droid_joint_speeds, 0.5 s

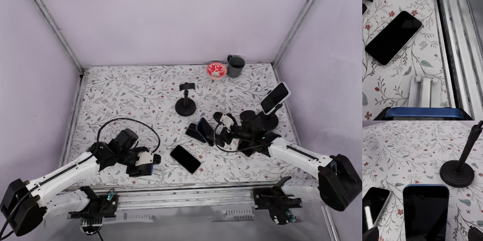R joints 34 77 38 6 -23 -13, 280 -134 139, 43 75 -51, 86 -50 -1, 94. L joints -45 69 43 -38 30 44, 130 149 112, -7 -62 -78, -99 12 0, 71. Camera -107 32 971, 46 -3 -89, -4 -100 1

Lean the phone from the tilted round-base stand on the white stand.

[0.00, 0.00, 0.00, 0.00, 0.01, 0.00, 0.01, 0.00, -0.01, 0.00, -0.01, 0.00, 0.00, 0.69]
